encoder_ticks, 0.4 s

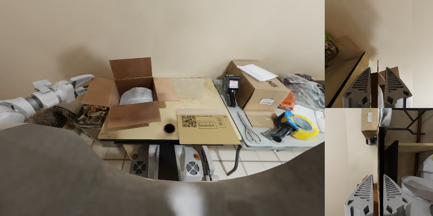R joints -142 -20 -28 -106 104 31 50, 10 -168 7, 100 0 -2, -2 0 -100, 36. L joints 105 40 -38 -95 -118 52 5, 307 415 193, 90 -40 -20, 5 -35 94, 55. Base. Head 0 45. Camera -240 24 550, 70 1 -71, 1 -100 0
435,1825,1732,848,3233,2399,2614,36,3237,2499,1618,968,706,2644,2101,55,0,0,2048,2048,2564

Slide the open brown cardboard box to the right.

435,1825,1732,848,3233,2399,2614,36,3229,2495,1630,965,711,2636,2103,25,0,0,2048,2048,2563
